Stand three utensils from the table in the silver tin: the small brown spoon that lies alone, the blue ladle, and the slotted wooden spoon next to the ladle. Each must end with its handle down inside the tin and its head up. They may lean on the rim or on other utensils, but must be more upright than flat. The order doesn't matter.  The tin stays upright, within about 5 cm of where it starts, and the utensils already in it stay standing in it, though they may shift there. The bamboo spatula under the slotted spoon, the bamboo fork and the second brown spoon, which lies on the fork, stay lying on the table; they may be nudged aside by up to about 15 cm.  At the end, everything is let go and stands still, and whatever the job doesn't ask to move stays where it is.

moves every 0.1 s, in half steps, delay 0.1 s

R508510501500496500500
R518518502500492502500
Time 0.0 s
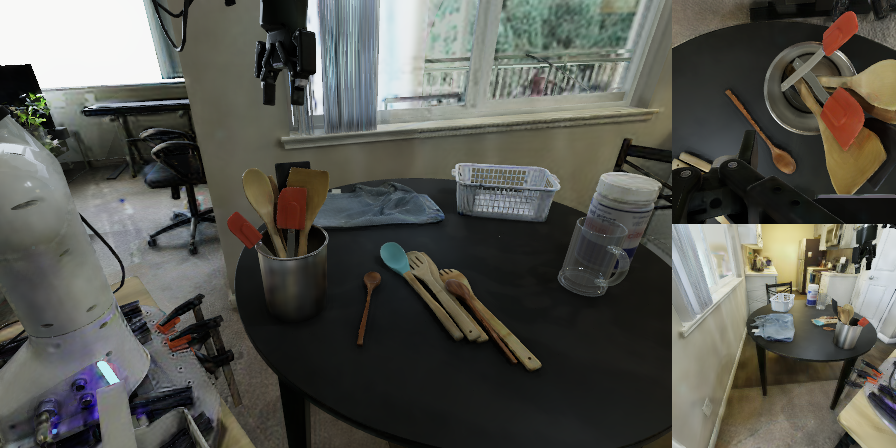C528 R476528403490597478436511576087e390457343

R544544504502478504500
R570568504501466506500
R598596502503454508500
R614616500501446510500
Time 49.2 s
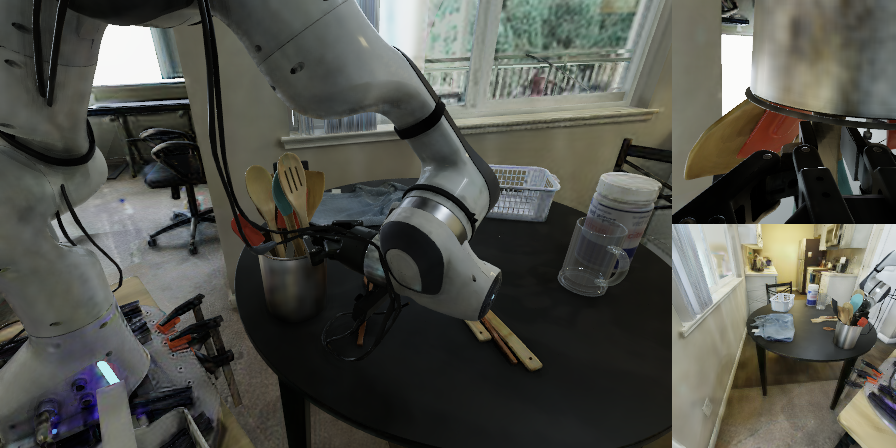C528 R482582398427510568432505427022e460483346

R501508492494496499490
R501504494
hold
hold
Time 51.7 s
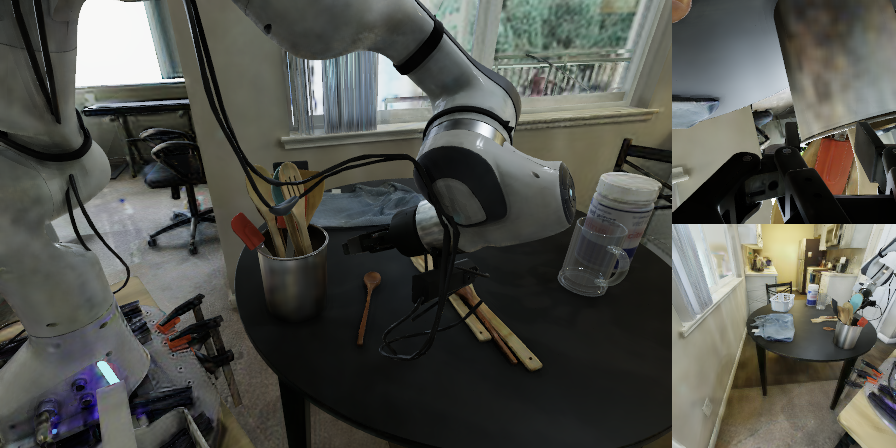C528 R506586389438557553425474440039e453477346

R506518519404518470494
R507522515406520470500
R509526511406520470500
R511530511408520470500
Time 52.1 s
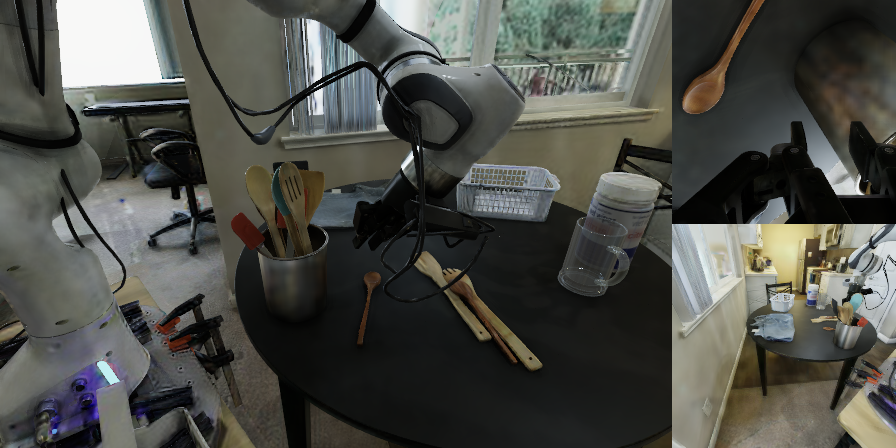C528 R510589393451585520416461462033e443470356

R515534511408520470500
R517536513410520470500
R525542516410520472500
R533550519410520472500
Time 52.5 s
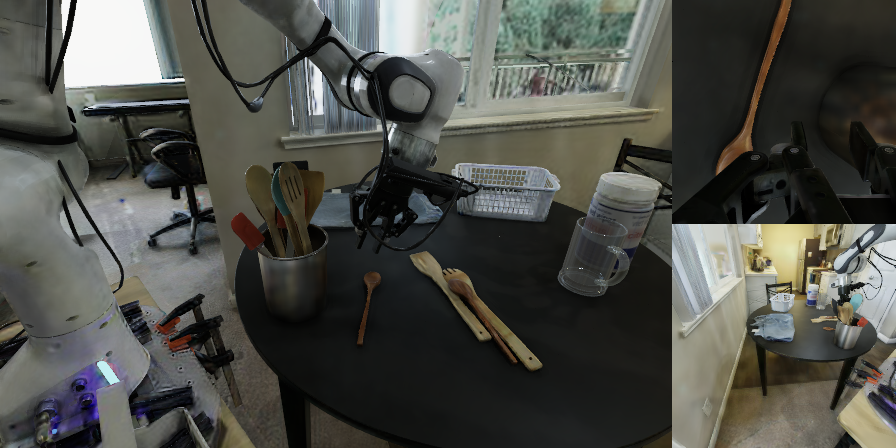C528 R512592396465592480408463489033e442470366

R531568519412520477500
R529582518415520479500
R521594514433516484500
R517600509449512488500
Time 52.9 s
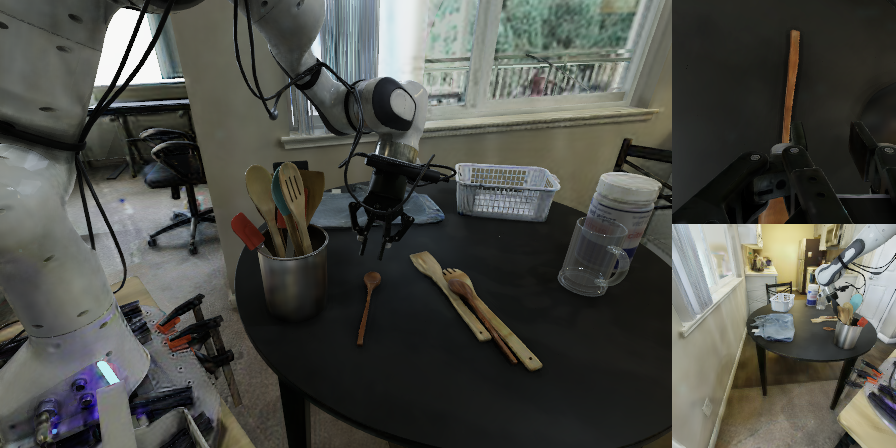C528 R514601400474580445404476511033e449480379

R512578501468508493500
R510554497482506497500
R508522495490504499500
R506500495494502499500
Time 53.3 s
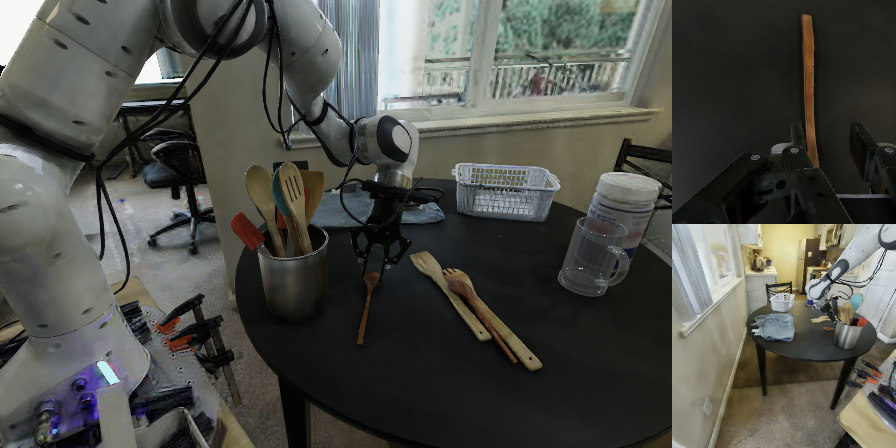C528 R515614401475571435403482518033e456492388

R504490496494502501500
R500490496494500501500
R496492496
R496496496
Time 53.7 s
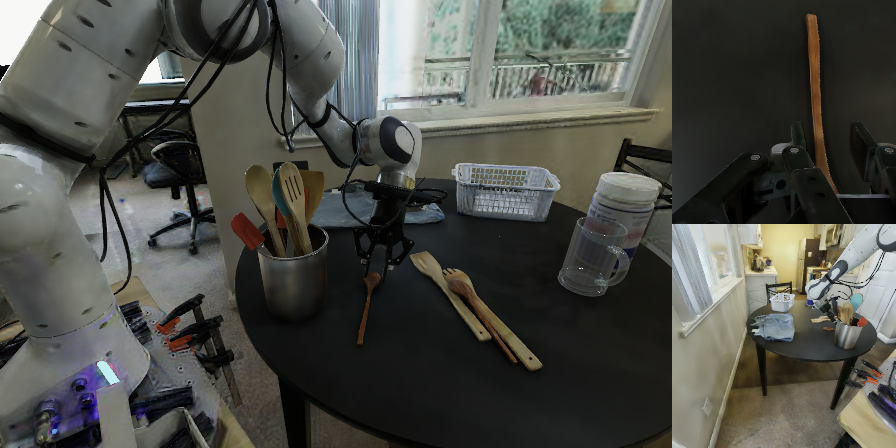C528 R516614401474571435403483519033e456493388

R496498496
hold
hold
hold
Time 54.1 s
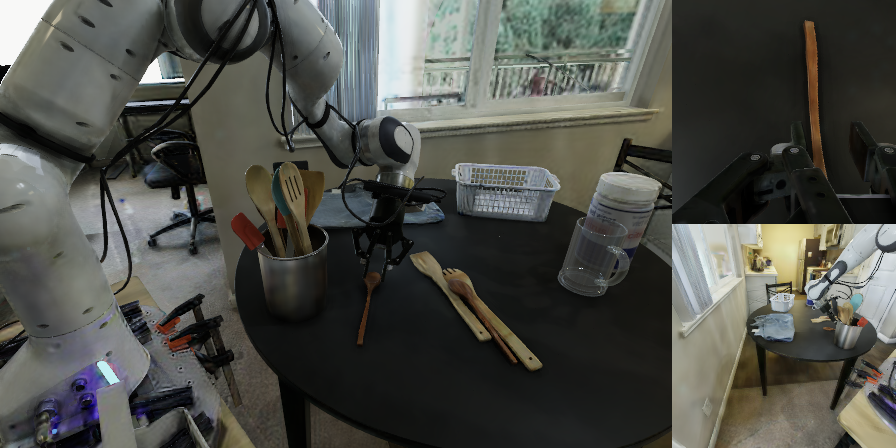C528 R515614400474569433403483519033e456494389

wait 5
R496510504
R496520506
R494528505
R493534507
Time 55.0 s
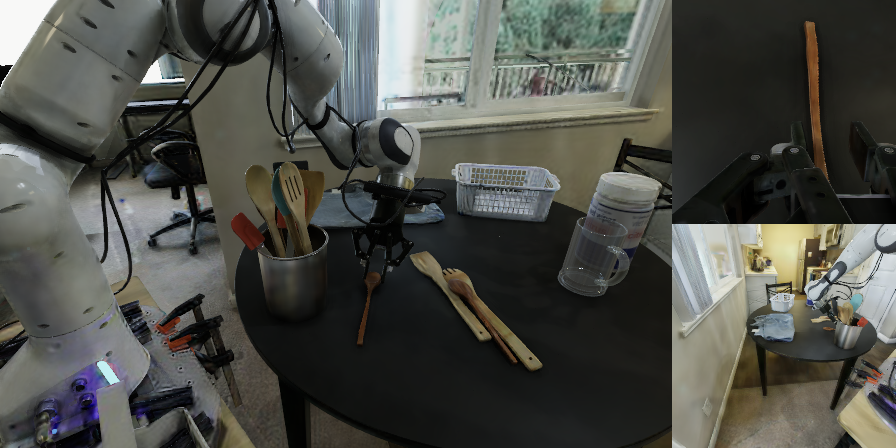C528 R515614400474569432403483519033e456495390

R495538510
R497540510
R499538512
R499534510
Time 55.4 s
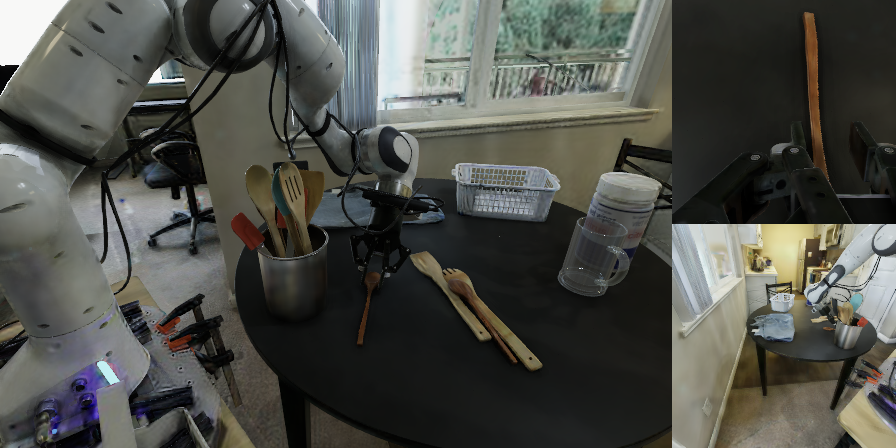C528 R514619400473568432404481519033e457497391

R499528510504502496500
R501524510504502496500
R501522510504502494500
R501520510504502494500
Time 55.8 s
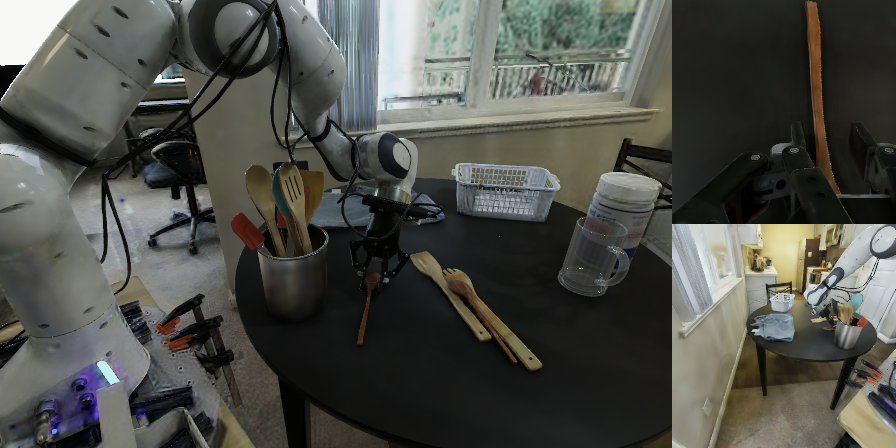C528 R514622400473568432404481519033e458498391

R501520510504502494500
R499518510502502494500
R499520510502502494500
R499520508502502494500
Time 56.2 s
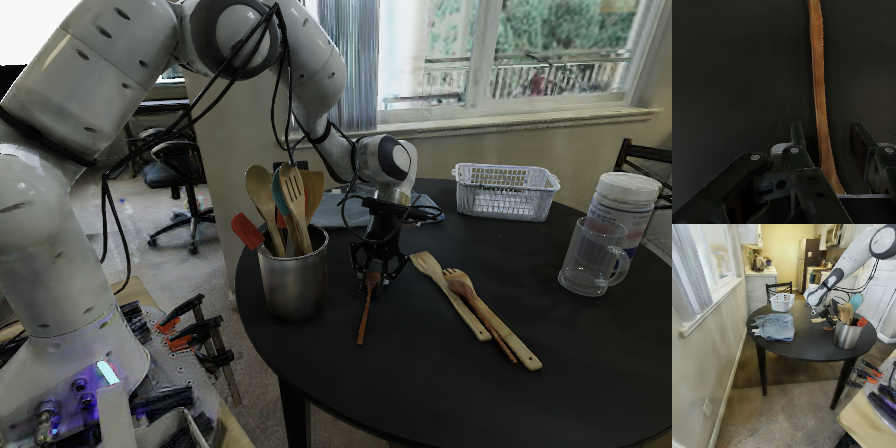C528 R514623400473568432404481518033e458499392

R499520508502502494500
R501518508502504494500
R501516508502504494467
R501514508502502494467
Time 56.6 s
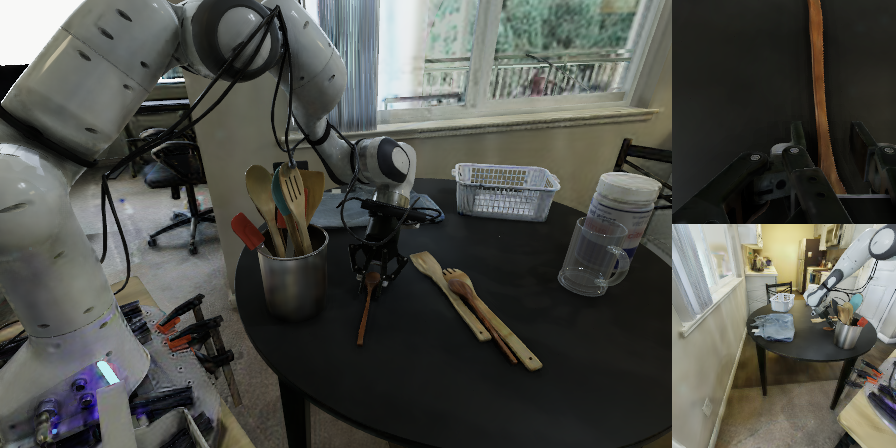C528 R513624400473568432404481518031e458500392

R501514508502502494470
R501512508502502494479
R501498506502502496488
R504486504502502496488
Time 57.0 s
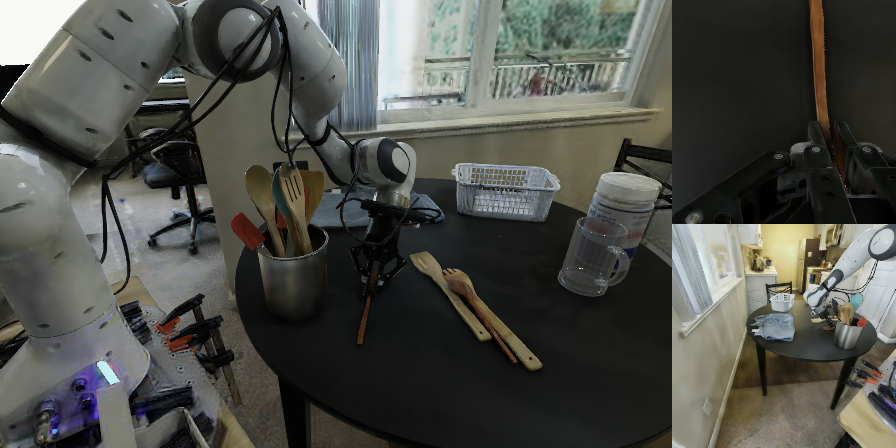C528 R513624401474568432404482519012e458500392

R508464503502502498488
R510440501
R510424499
R506414497
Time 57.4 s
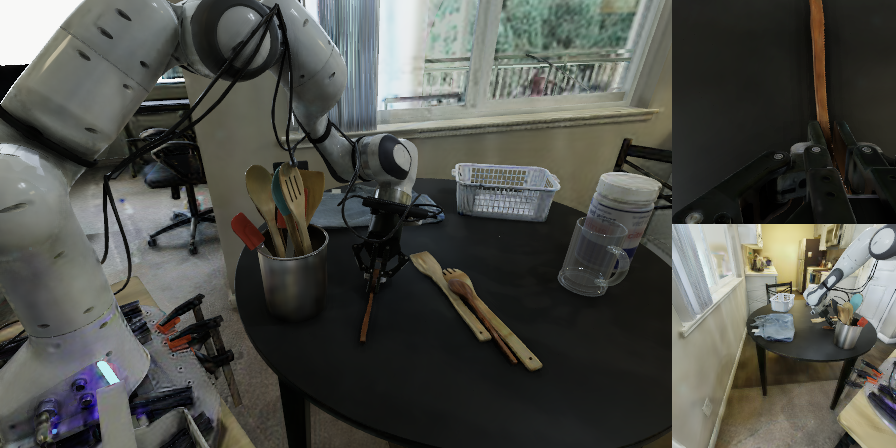C528 R515622401475569432403483519012e458499392

R501432494
R495454494
R489472493
R487484491501498506490
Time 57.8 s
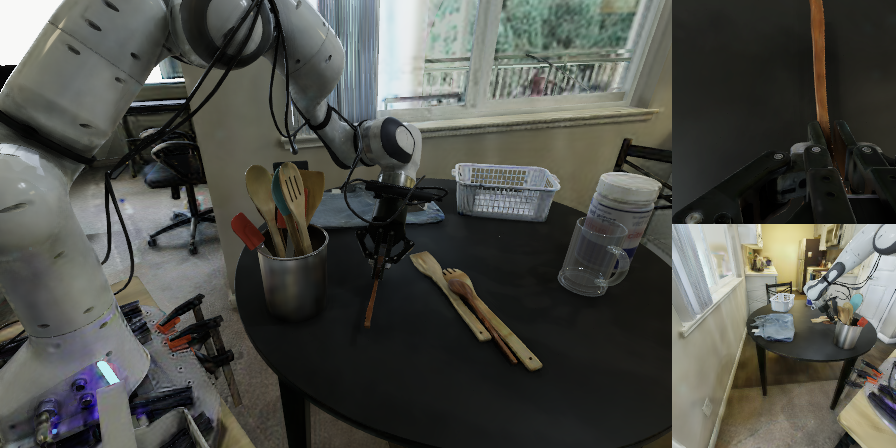C528 R517614402475570433403485520012e456496391

R487486491501498506490
R487486493
R489488493
R490490495
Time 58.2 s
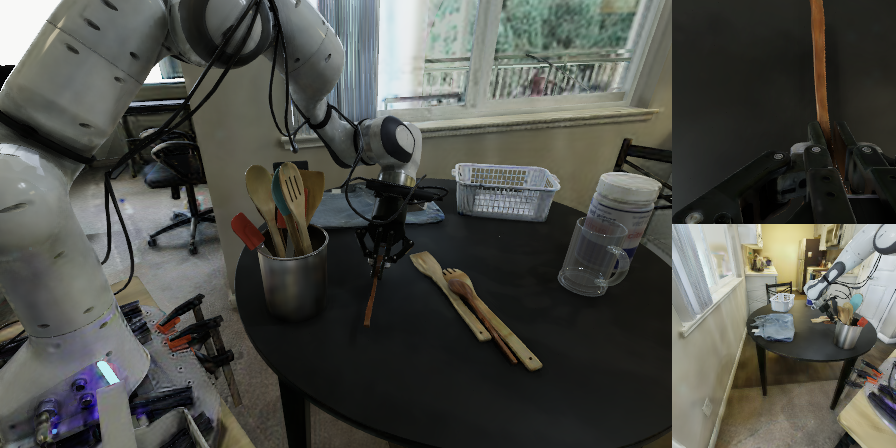C528 R517613401475569432403483519012e456495390

R494494496
R496498498
hold
R502504500
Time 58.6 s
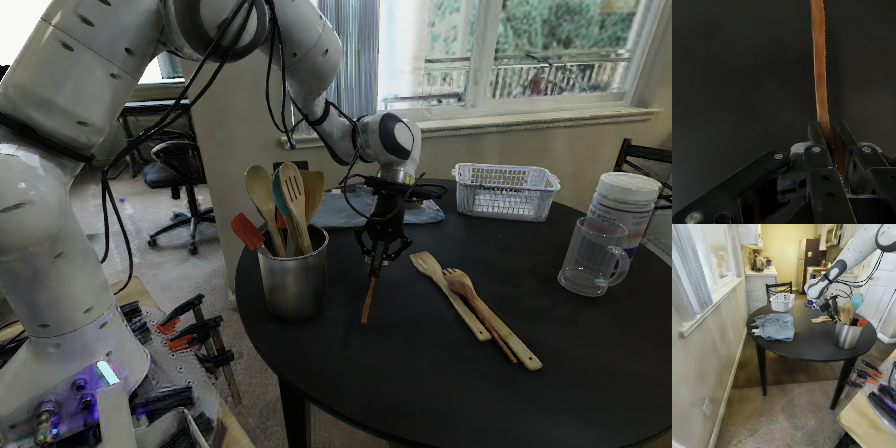C528 R516612401474569432403482519012e455493390

R502506502
R504506502
R504504502
R504504502
R504504504
R504504504
R504504504
R502504502
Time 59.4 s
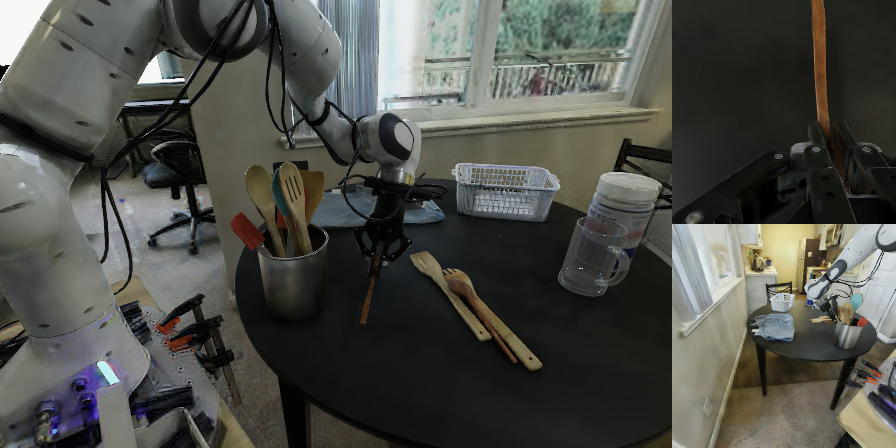C528 R516612400474569433403482519012e455493390

R502504502
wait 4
R500490502
R500476502502500500490
R496450502510498501490
R490422501518494502490
R482404498526490502490
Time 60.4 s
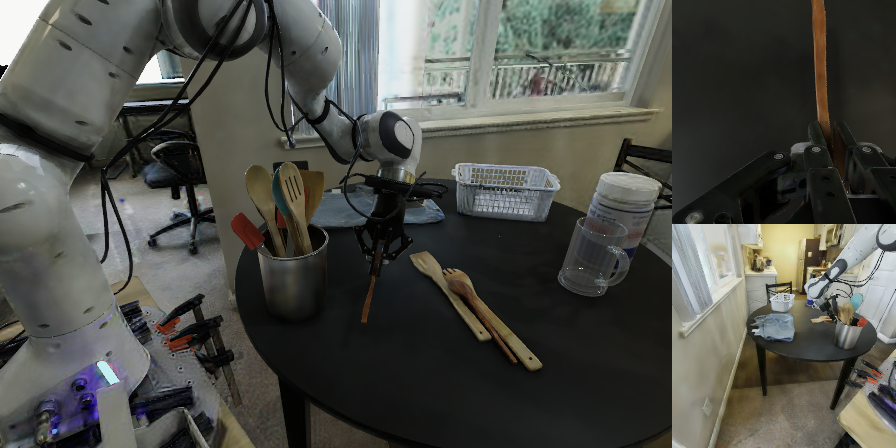C528 R516610401474571434403482518012e454492388

R474396494532488503490
R465400491536486503490
R461408489538486503490
R457418486538484503490
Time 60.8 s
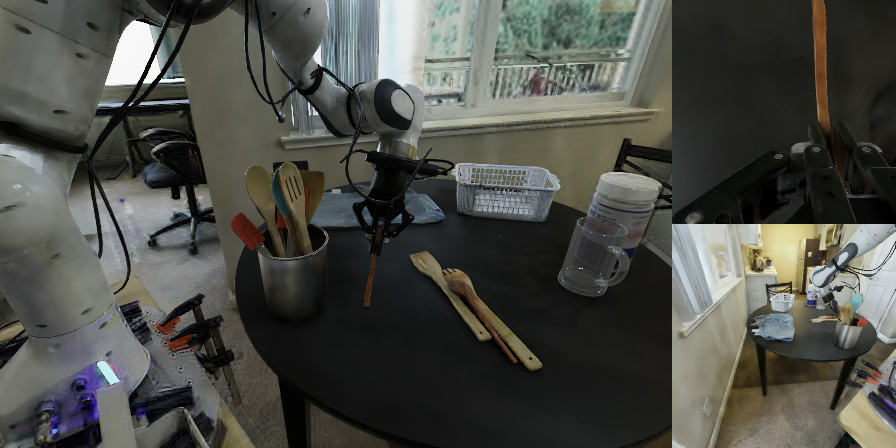C528 R516598403476580445403478511012e448481381

R455424486538484503490
R455428486538484503490
R457430486538482503490
R457430488538482501490
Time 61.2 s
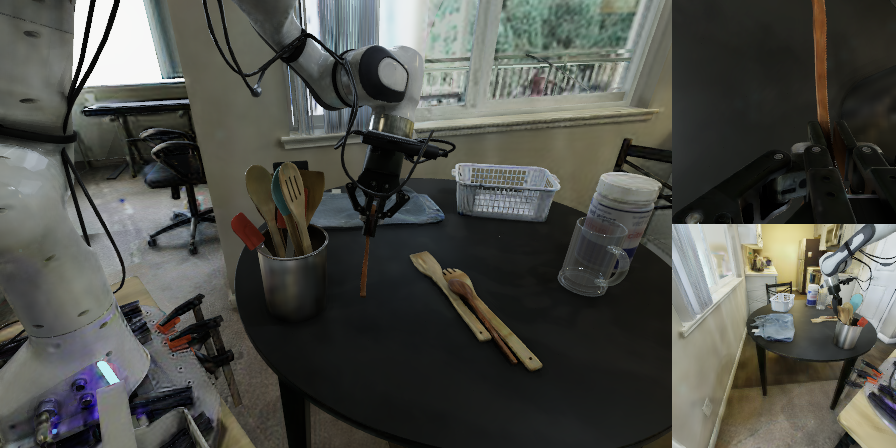C528 R512587402478589460403475500012e438470373

R459430489538482501490
R457432490538484501490
R457432490538484501490
R459434491538482501490
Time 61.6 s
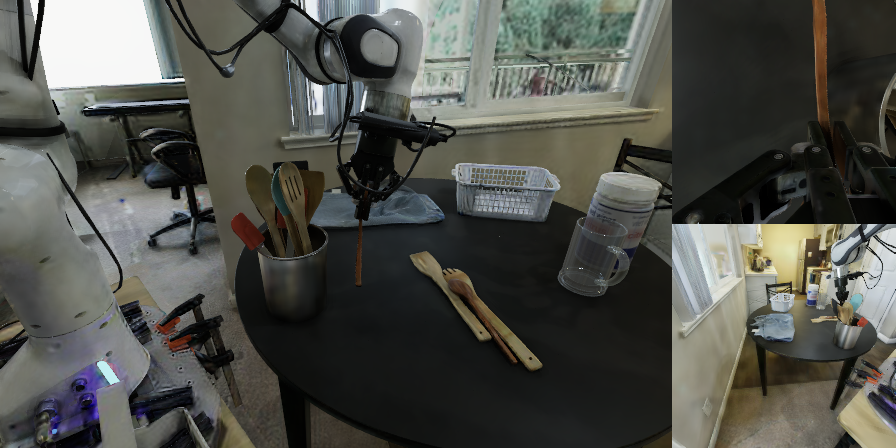C528 R509577402478595476404475488012e428463365

R459436491538482501490
R459436491540482501490
R459436491540482501490
R461436491542482502490
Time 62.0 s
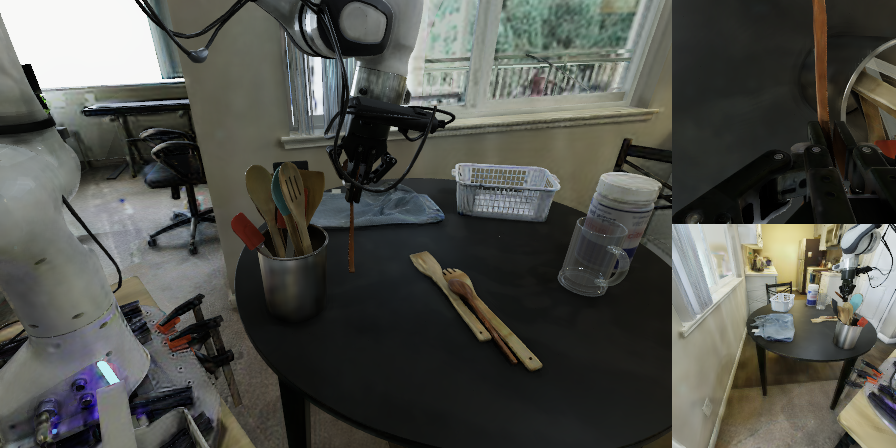C528 R505568403477597494406477476012e418459360

R459436491542482502490
R455436490544482504490
R451434490544482506490
R447434492546482508490
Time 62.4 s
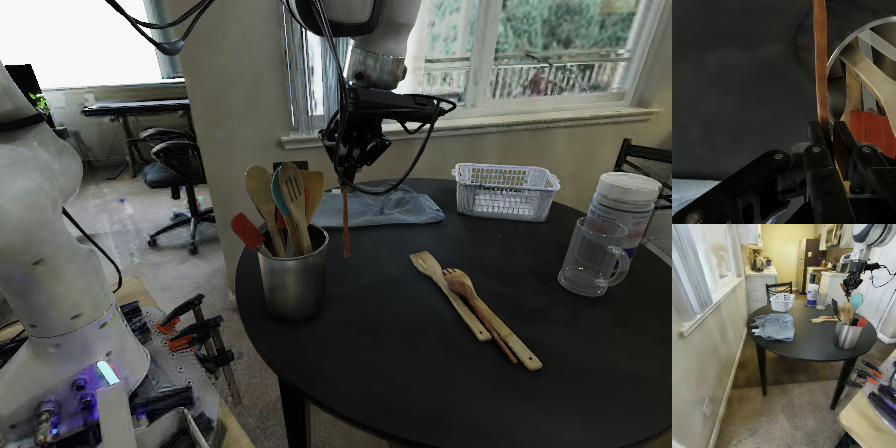C528 R501559403476596514408482465012e410457355

R445434491547482508490
R442436493549480508490
R440438493551480508490
R438444495551480508490
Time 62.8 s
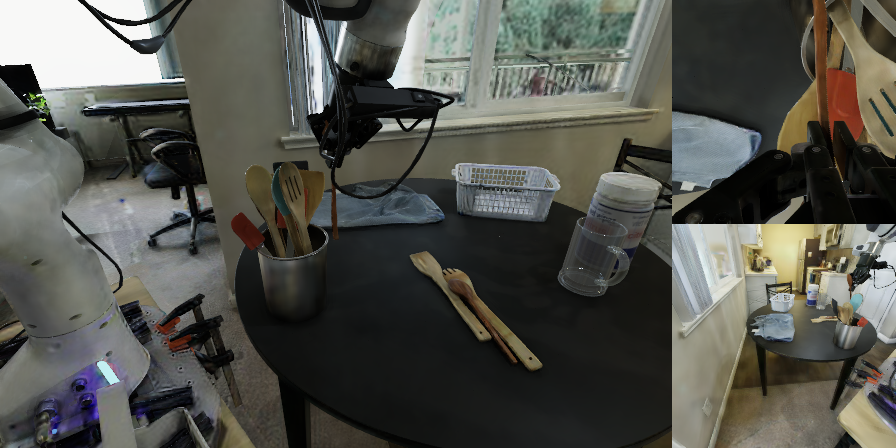C528 R496550402471590534412489455012e404457351

R438452495553480508490
R444482495546482508490
R452510496538484507490
R464546497526488504490
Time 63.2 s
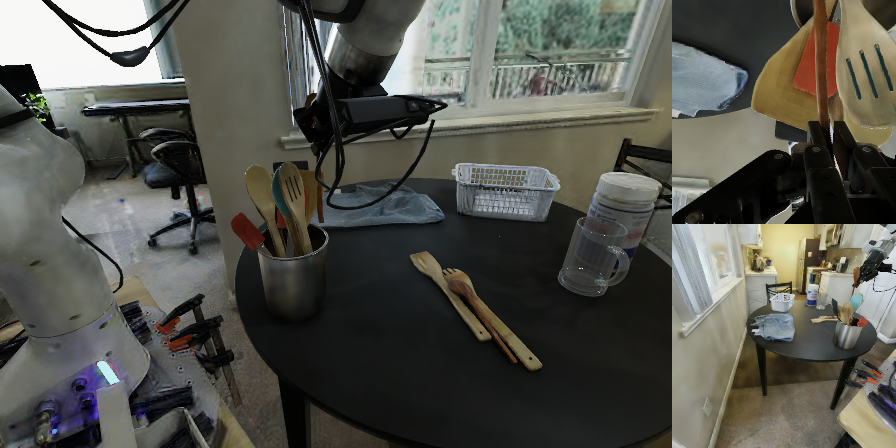C528 R490545402465578552416498446012e401457349

R472572500516490503490
R482586500510494503490
R492594501506496502490
R496592502
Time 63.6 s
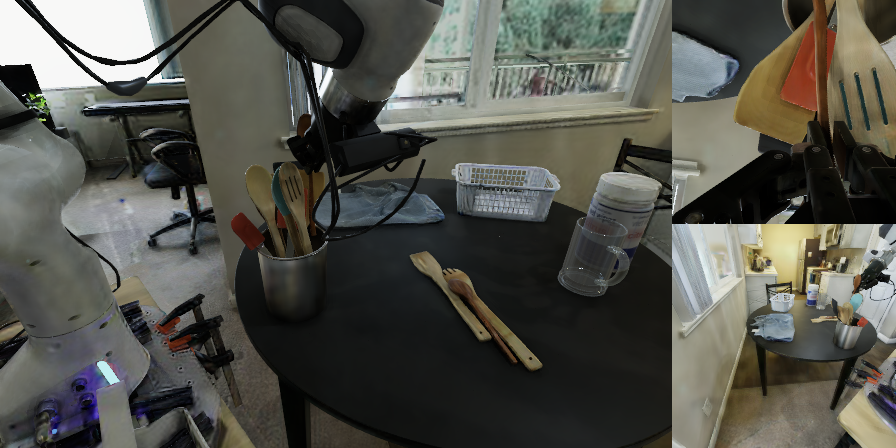C528 R487556401462573557418501443012e405457349

R500590500
R500584502
R500582502
R498578504
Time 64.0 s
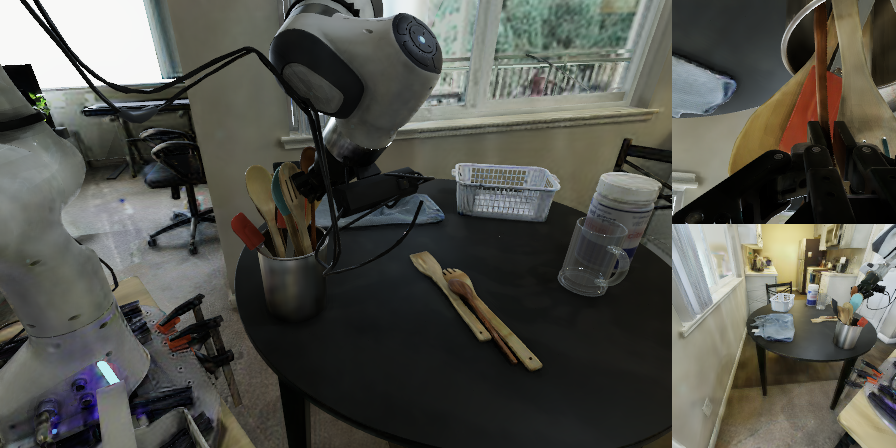C528 R487568401461572557418501443012e411457351

R498574504
R498568506
R498564506
R496554506
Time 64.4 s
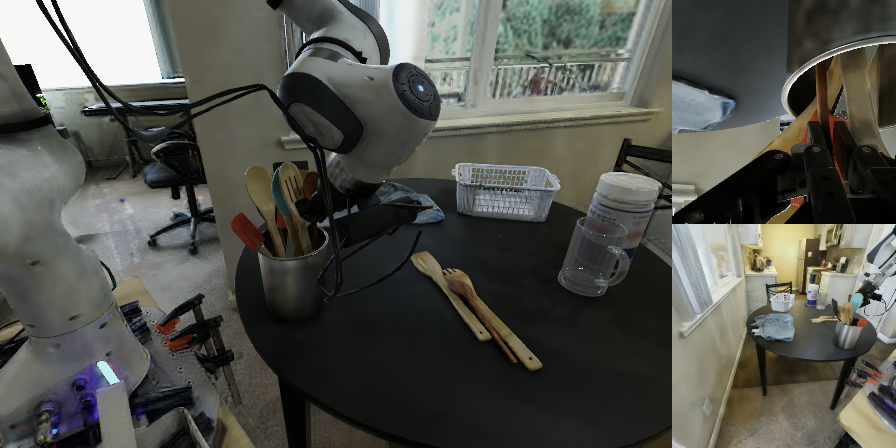C528 R487579400461572557418500443012e417459353

R496548506
R496538506
R496528506
R496518506
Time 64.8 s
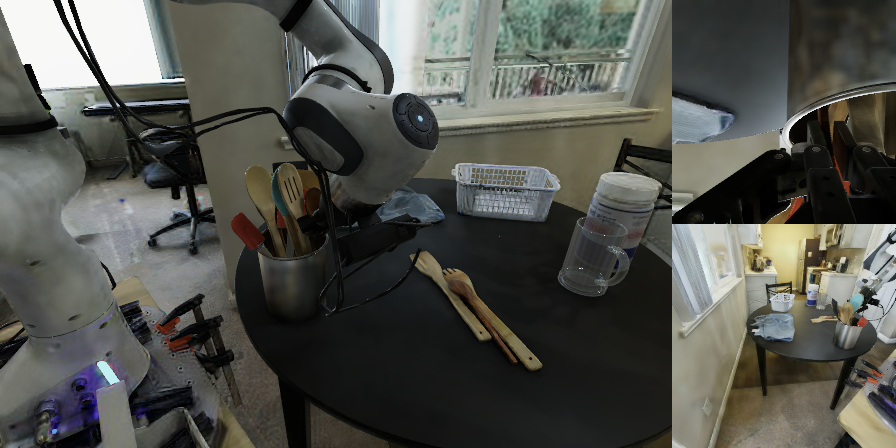C528 R488586400461572557418500443011e422460354

R496508506
R496504506
R496500506
R496500506
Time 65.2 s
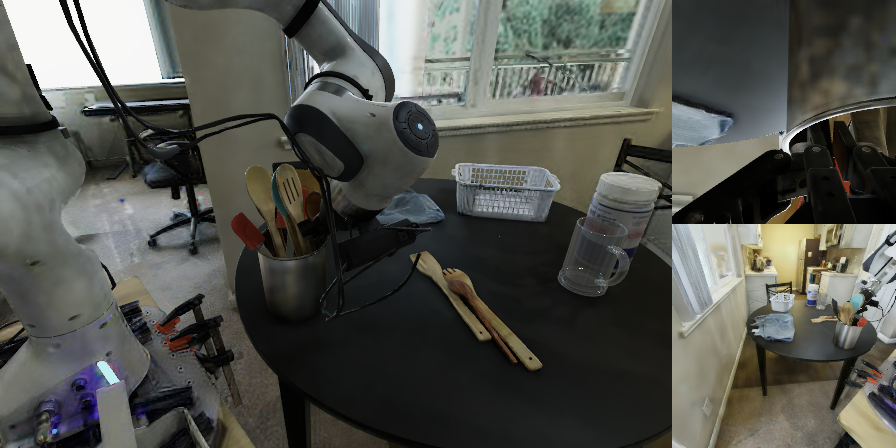C528 R488587400461572557418500443011e423460355

R496500506
R496500506
R496500504
R496502502
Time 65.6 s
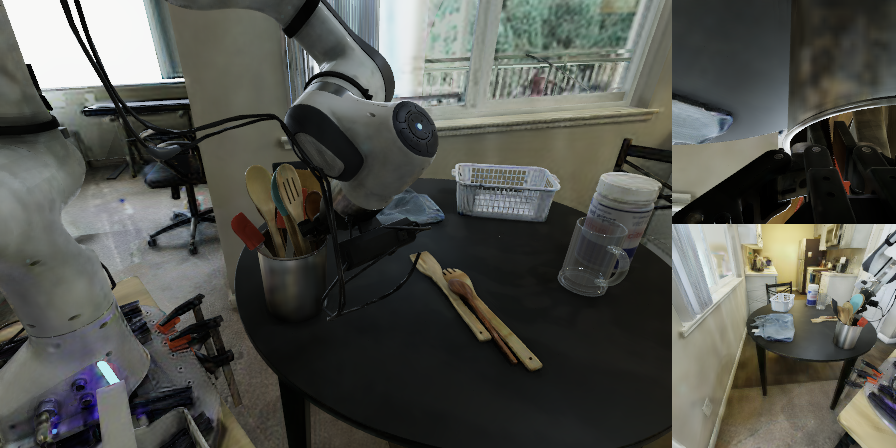C528 R487587401461572557418501442011e423460355

hold
hold
hold
hold
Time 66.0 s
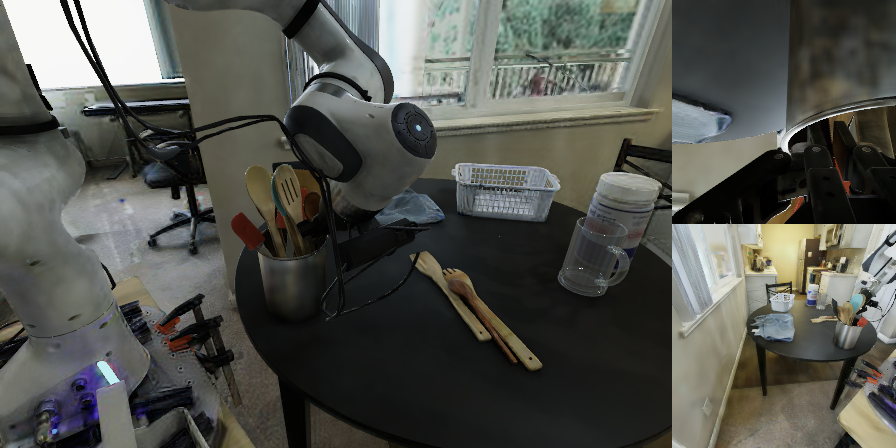C528 R487587401461572557418501442011e423460355

hold
hold
hold
hold
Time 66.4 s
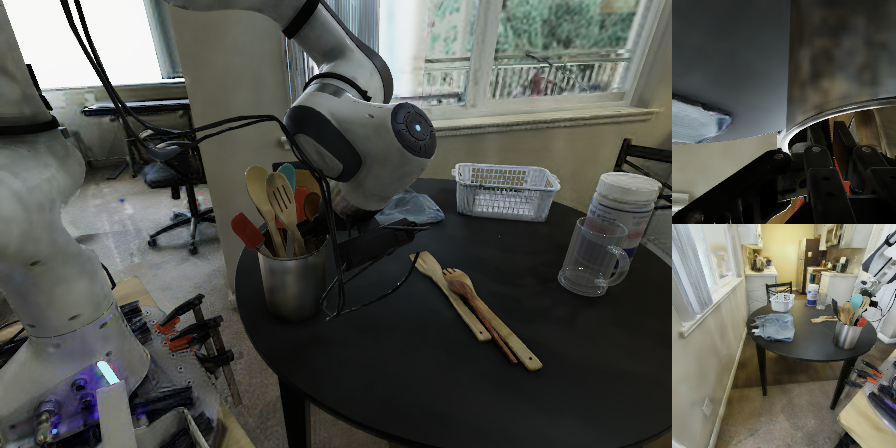C528 R487588401461572557418501442011e423460355

hold
hold
hold
hold
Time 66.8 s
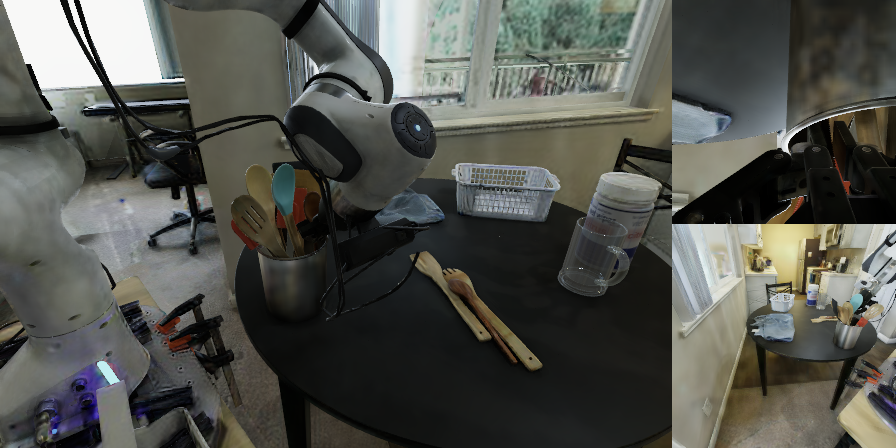C528 R487588401461572557418501442011e423460355

R500498498500500500514
R500498498500500500514
R500496498500500500514
R502496498500500500507
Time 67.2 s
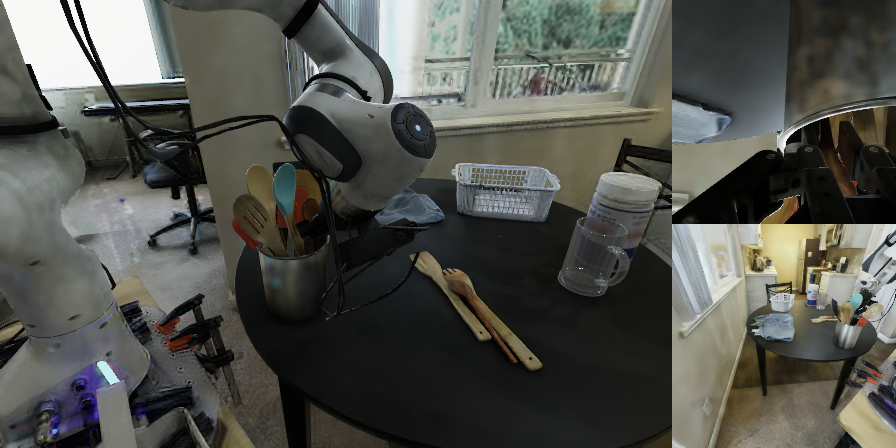C528 R487587401461572557418501442022e423460355

R507488491
R511478483
R525450464
R539422445
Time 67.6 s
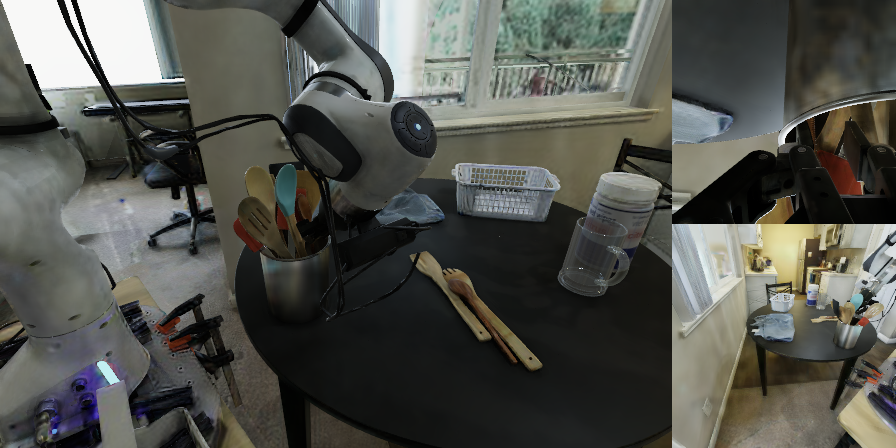C528 R488587400462572558418502443026e423460354

R546394426498498502540
R552376412496498504540
R545384417496498504540
R536398427494498505540
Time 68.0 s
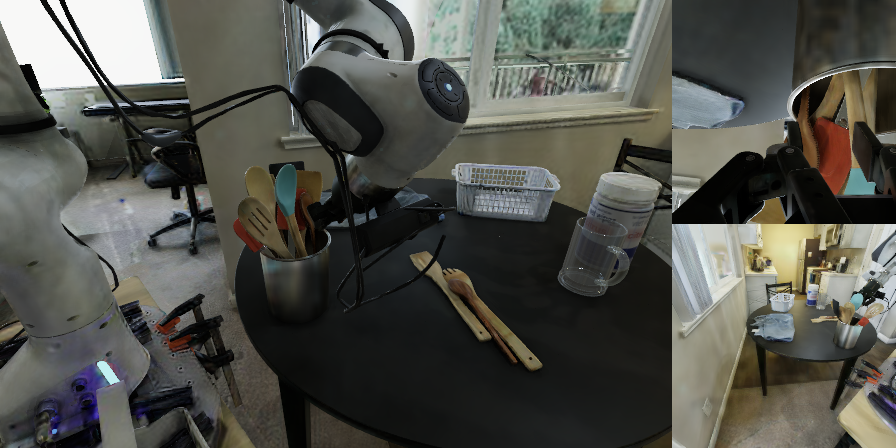C528 R495573392464572560418505443042e420459352

R523428446493498507540
R511452461491496509532
R504476474491496509524
R498490480491496509515
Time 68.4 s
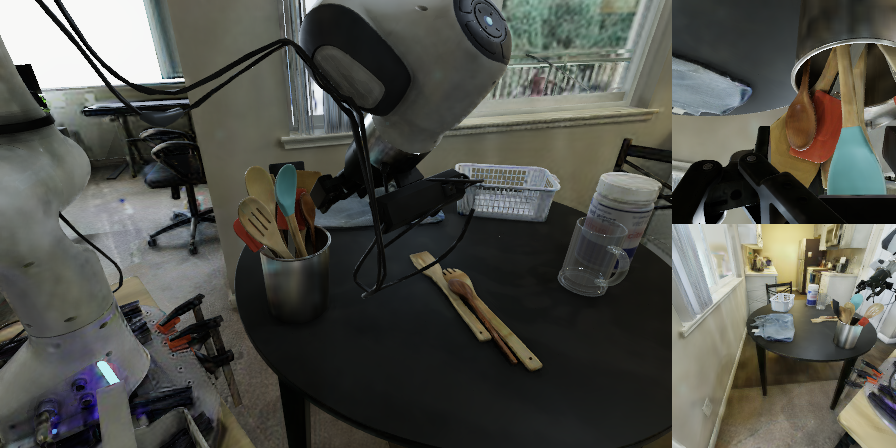C528 R500562385465572560418507444076e417458349

R496496482491498509507
R496498482491498509500
R495498484491498509500
R495498484491496509500
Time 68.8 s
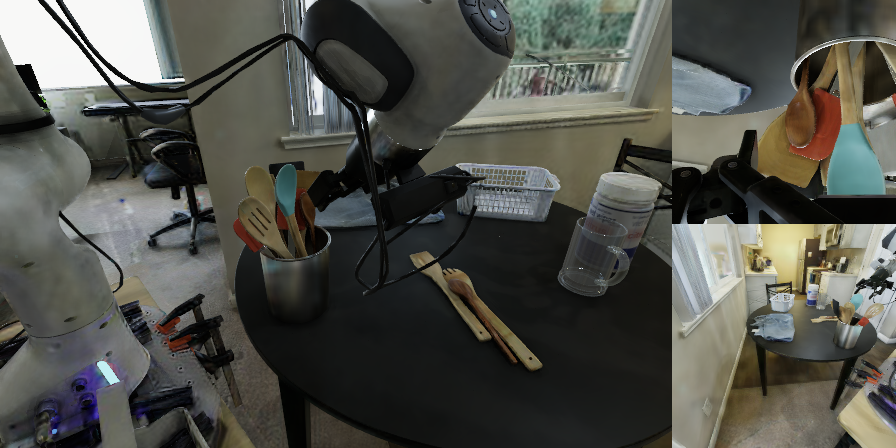C528 R500561385464572560418506443087e417459349

R499498486493498507500
R503498492
R504502496
R504504500
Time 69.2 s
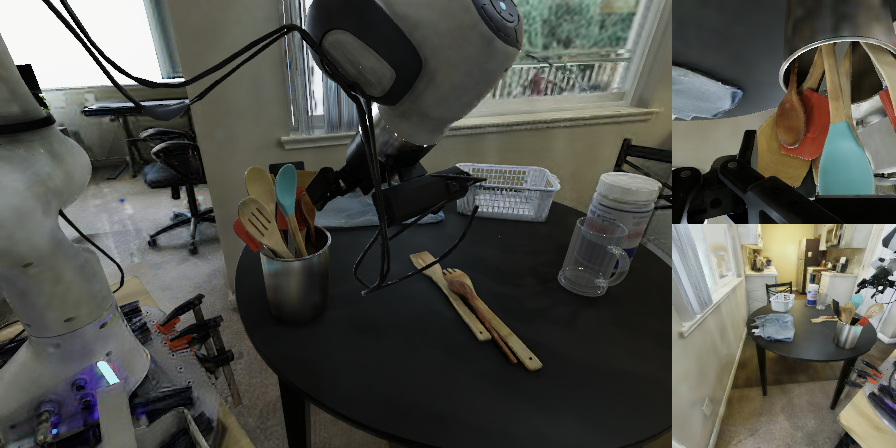C528 R499560383461572557418502443087e418459350

hold
hold
hold
hold
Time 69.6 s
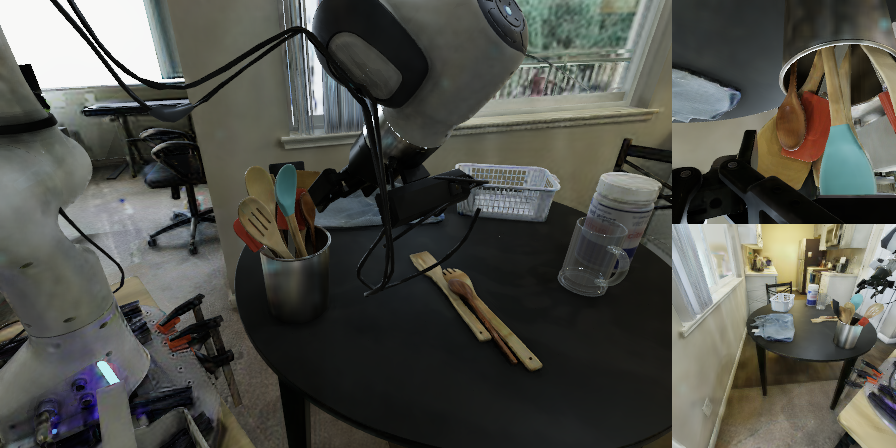C528 R499561383460572557418500442087e419459350

hold
hold
hold
hold
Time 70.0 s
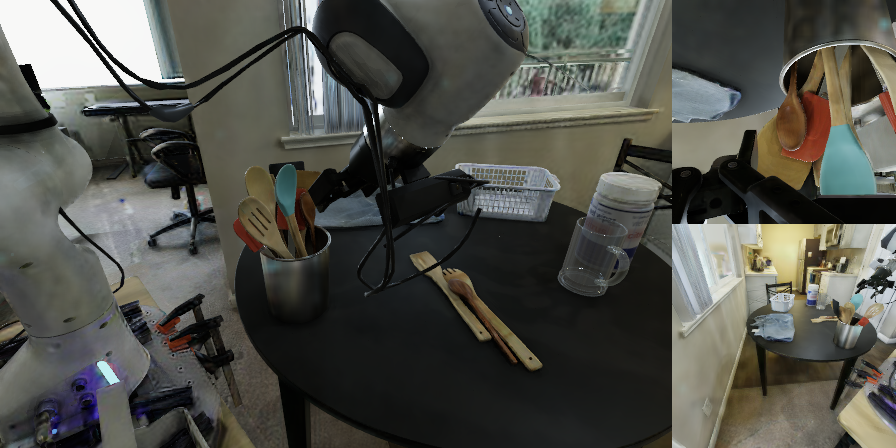C528 R500561383461572557418500443087e419459350

hold
hold
hold
hold
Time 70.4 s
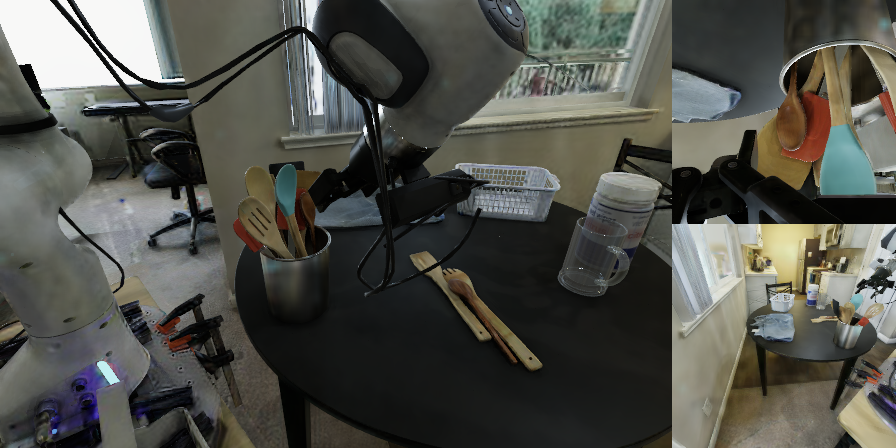C528 R500561383461572557418500443087e419459350

hold
hold
hold
hold
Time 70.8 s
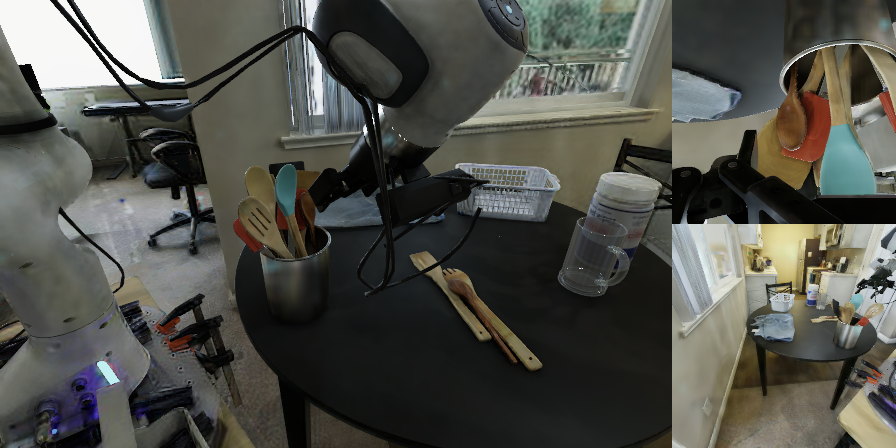C528 R500561383461572557418501443087e419459350

hold
hold
hold
hold
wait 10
done
